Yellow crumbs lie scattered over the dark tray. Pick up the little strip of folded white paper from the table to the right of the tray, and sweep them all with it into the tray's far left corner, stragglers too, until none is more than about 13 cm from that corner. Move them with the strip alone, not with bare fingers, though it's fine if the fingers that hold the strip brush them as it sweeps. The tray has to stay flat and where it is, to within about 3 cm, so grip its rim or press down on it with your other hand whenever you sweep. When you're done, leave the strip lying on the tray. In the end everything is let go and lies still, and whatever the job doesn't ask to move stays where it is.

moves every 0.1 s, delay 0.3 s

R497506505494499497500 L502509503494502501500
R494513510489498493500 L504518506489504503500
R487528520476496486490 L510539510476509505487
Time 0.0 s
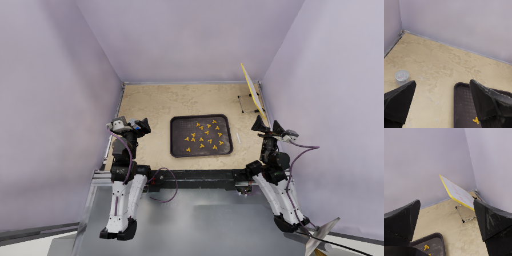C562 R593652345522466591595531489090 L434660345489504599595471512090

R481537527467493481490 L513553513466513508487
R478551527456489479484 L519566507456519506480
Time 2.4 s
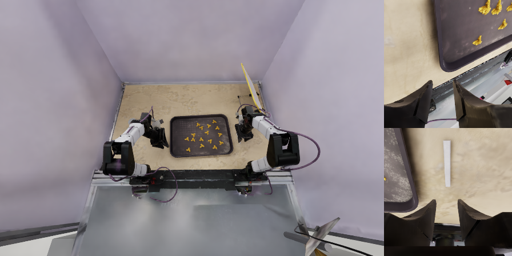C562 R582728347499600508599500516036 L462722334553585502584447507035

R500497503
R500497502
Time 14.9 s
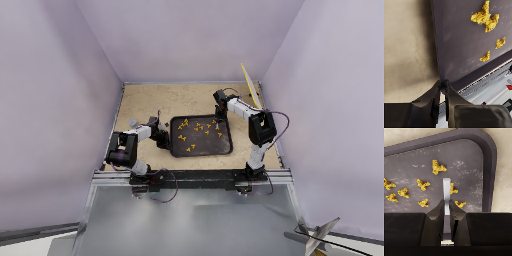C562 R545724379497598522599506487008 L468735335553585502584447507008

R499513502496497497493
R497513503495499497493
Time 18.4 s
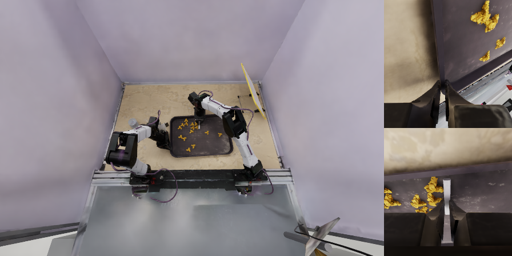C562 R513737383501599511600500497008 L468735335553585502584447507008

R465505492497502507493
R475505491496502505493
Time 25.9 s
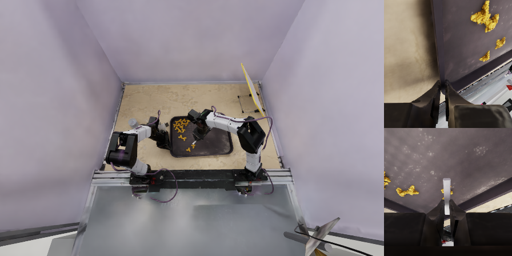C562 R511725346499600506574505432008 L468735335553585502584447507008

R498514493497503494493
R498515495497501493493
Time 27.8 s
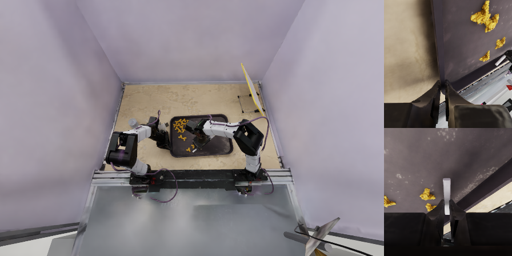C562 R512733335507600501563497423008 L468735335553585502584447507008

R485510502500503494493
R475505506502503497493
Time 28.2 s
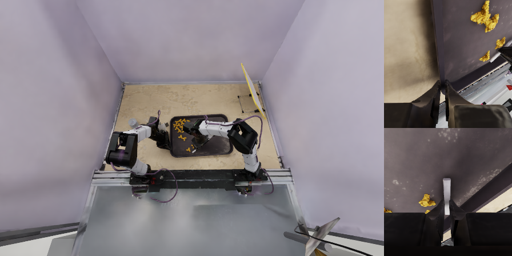C562 R511737335514599499563491422008 L468735335553585502584447507008

R477503530502505499493
R479503532502505499493
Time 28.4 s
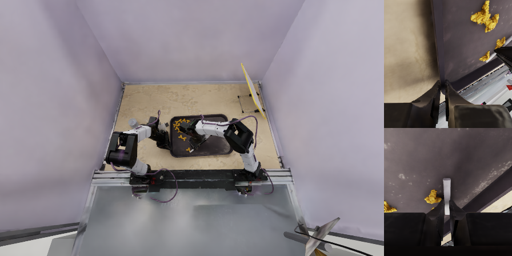C562 R506737336514599500562491422008 L468735335553585502584447507008

R480503533502505499493
R483503534502505498493
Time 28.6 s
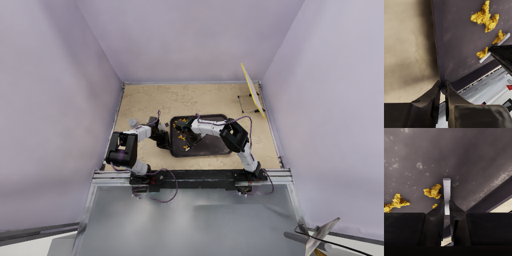C562 R500737339513599502561493421008 L468735335553585502584447507008

R486504536502505498493
R487504538502505498493
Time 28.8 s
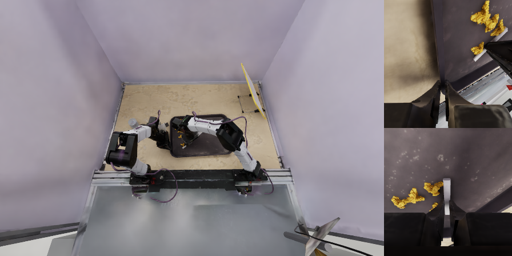C562 R494737343512599503561495421008 L468735335553585502584447507008

R490504538503506499493
R491504539504506500493
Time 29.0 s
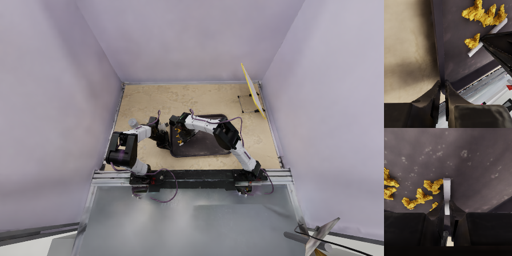C562 R489737348511599504559497420008 L468735335553585502584447507008

R498505531503505499493
R501505526502504499493
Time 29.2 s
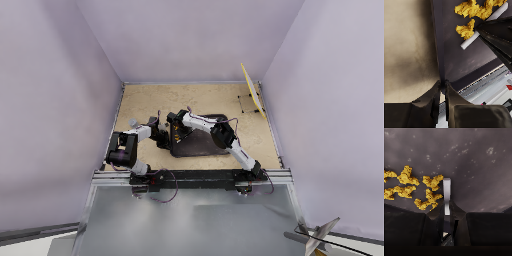C562 R485737354510599505558499419008 L468735335553585502584447507008

R500495512501502499493
R496486504501500501493
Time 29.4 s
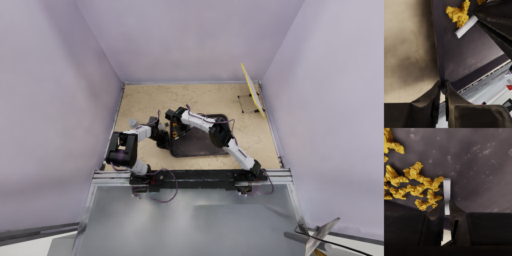C562 R482737359508599507556501417008 L468735335553585502584447507008

R501467496502497508493
R508452492503495515493
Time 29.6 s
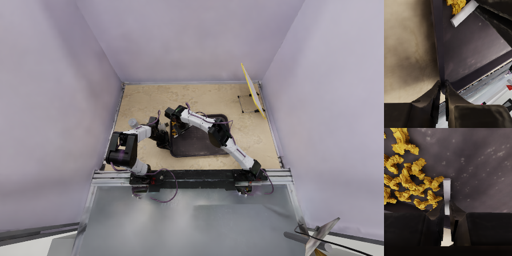C562 R480737362508599508555502417008 L468735335553585502584447507008

R532451494505487515493
R541443507510480518493
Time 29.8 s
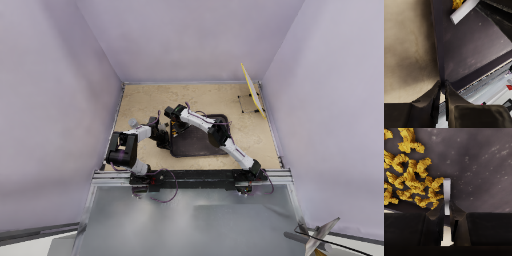C562 R480736362507599508555502417008 L468735335553585502584447507008

R551456520512479517493
R561476527512480514493
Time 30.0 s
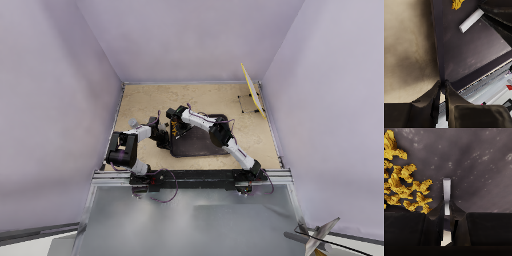C562 R485735358509599505557499418008 L468735335553585502584447507008

R554504521507484508493
R543520513504486504493
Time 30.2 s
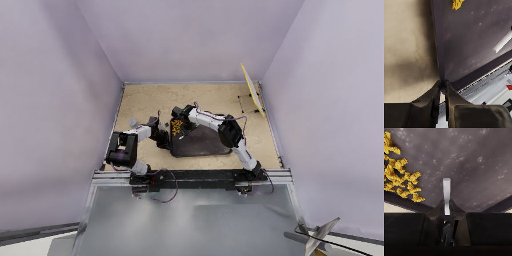C562 R493727356502600507563505423008 L468735335553585502584447507008

R521519508502491500493
R508515501499495497493
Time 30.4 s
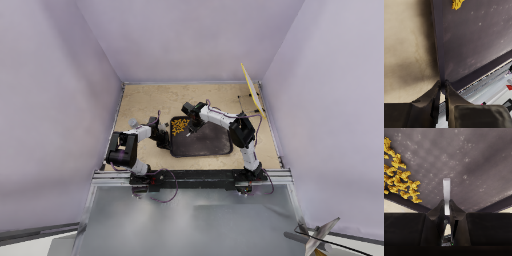C562 R505725360498599510567509426008 L468735335553585502584447507008

R498507503499497497493
R496509504499498496493
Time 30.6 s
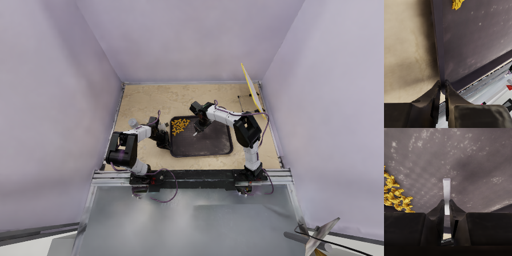C562 R513729361499600509570507429008 L468735335553585502584447507008

R496508503499498496493
R498506501500498497493
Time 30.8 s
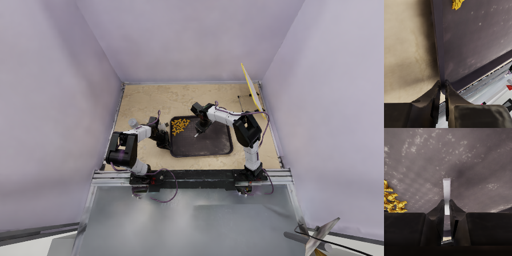C562 R514731361500600509571506430008 L468735335553585502584447507008

R498502501
R500500502
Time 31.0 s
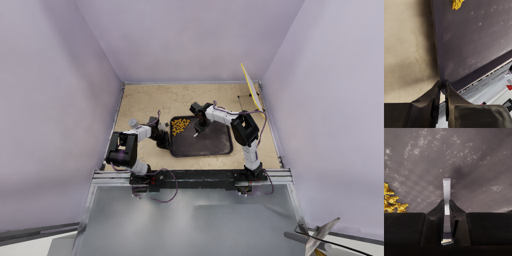C562 R513732362502600508571504430008 L468735335553585502584447507008

R500499502
R500499502
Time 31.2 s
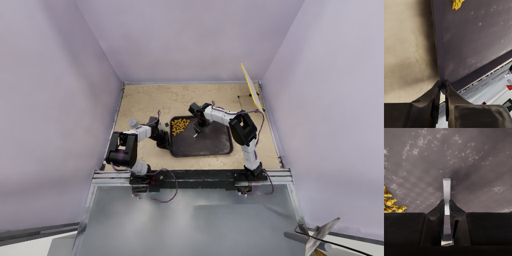C562 R513733362503600507572503431008 L468735335553585502584447507008

R500499502
R499499502
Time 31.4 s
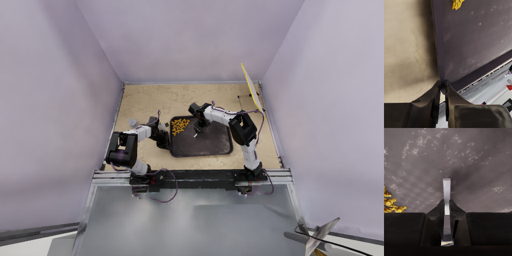C562 R513733362504600507572502431008 L468735335553585502584447507008

R499499502
R499500502
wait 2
R499505501499499497493
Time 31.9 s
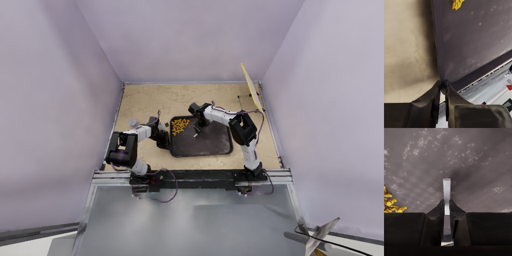C562 R513733362504600507572502431008 L468735335553585502584447507008

R499510501498499494493
R500512500497499493493
R503513497496500492493
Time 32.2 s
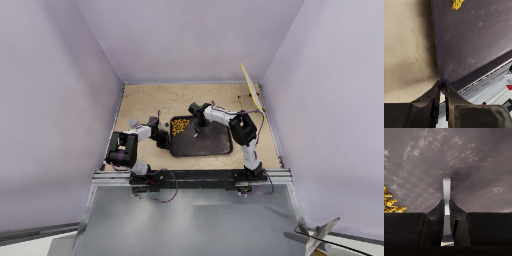C562 R513733362504600508572503431008 L468735335553585502584447507008

R506508495496501494523 L500500500500500500525
R505503497497501496523 L500499500500500500525
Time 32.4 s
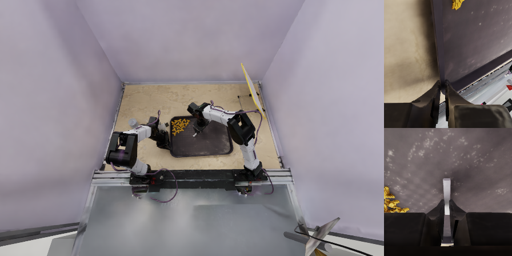C562 R512735364506600508573501431008 L468735335553585502584447507008

R505500497498501497520 L500500500500500500523
R504501497
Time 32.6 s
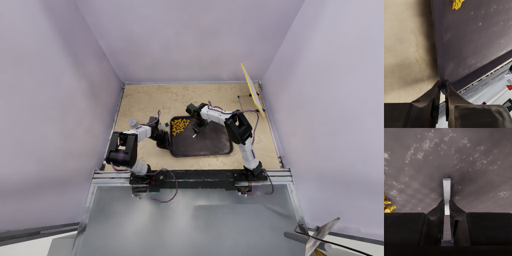C562 R512737363509599506573498432008 L468735335553585502584447507008

R504501497
R504501497
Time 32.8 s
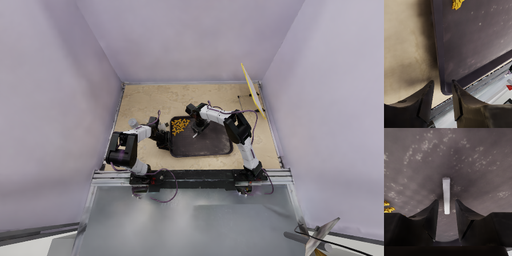C562 R512737363510599506573496432029 L468735335553585502584447507031

R503501497
R502494498 L497494500
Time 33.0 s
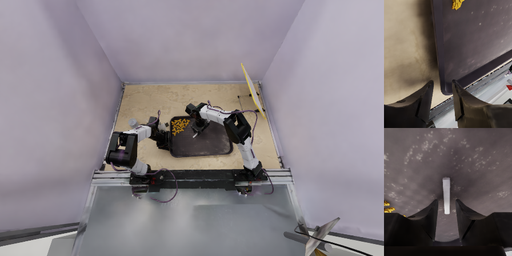C562 R512737363510599506573496432030 L468735335553585502584447507032

R501487499 L493489499
R500471500 L486477499
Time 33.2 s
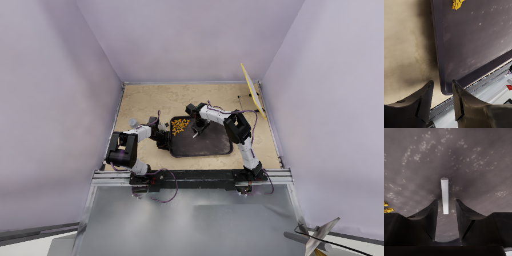C562 R512737363511599505573495432030 L468735335553585502584447507032

R500458500 L481466500
R501445499 L476456502
